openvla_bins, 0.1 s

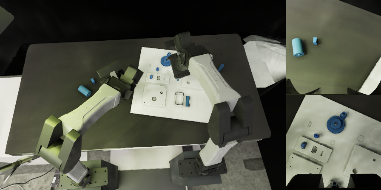R 158 -78 861, -8 3 100, 96 -27 8, 10. L -111 -17 864, -37 -23 90, 83 -51 21, 53. Camera 877, -1 -40 -92

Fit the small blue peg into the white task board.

118 131 128 126 126 122 0 116 127 129 127 126 122 179
